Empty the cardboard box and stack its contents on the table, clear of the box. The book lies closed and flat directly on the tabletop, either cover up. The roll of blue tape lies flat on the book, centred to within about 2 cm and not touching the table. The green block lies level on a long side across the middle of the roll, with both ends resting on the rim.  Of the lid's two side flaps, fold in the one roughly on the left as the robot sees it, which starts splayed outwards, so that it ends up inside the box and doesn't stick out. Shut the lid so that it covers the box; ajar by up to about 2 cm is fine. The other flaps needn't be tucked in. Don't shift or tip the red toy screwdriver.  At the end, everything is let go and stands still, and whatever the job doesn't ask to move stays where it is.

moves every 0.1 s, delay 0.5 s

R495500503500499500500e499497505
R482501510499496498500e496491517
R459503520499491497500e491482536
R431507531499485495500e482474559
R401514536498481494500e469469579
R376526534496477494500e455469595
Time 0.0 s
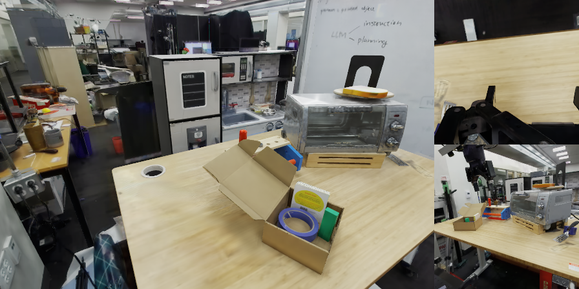C526 R661550365496599511407501463084e687466241

R404523526496484496500e460477576
R393532517494482497500e450484579
R383540505494481498500e443492576
R366547490493478499500e435500575
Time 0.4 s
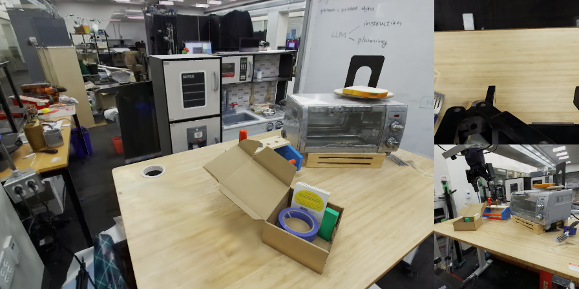C526 R649551369498599512411504454084e686463248

R398537490495483500500e448502556
R406539484494485500500e449507550
R422534483495488501500e456510540
R436526484496491502500e465509530
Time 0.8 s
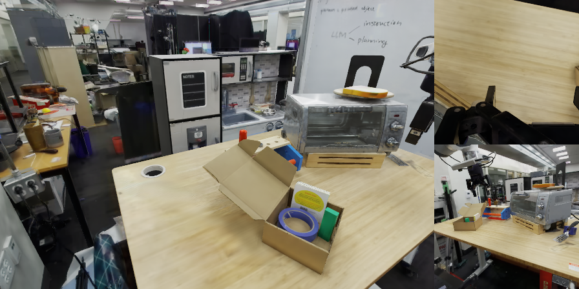C526 R618559373501600508424506436084e675457269

R457516490497494502500e477507520
R476506498498498502500
R489499504
R493496505
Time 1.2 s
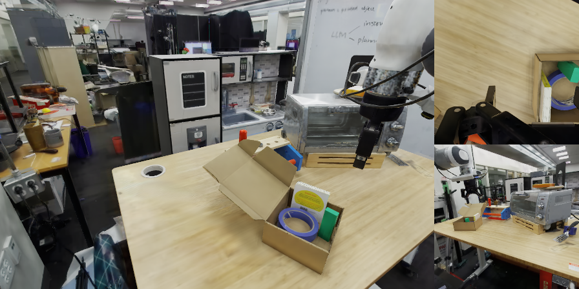C526 R586571367502600503438504422084e661457285

R495496503
R495497503
R497498502
R498499502
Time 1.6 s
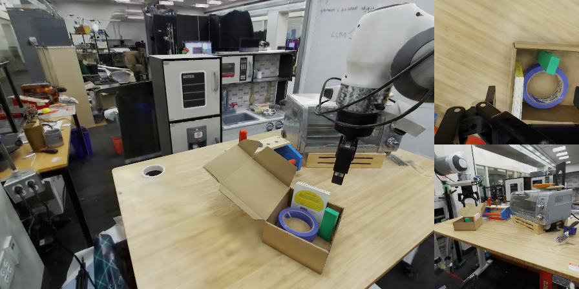C526 R575577363502600500444501417084e654459291

hold
hold
hold
hold
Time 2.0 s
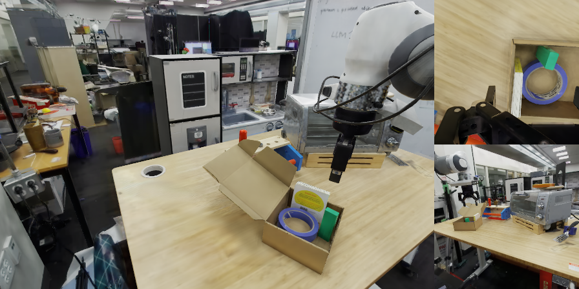C526 R573576364501600500443501418084e654459291

hold
hold
hold
R491502511500501500465
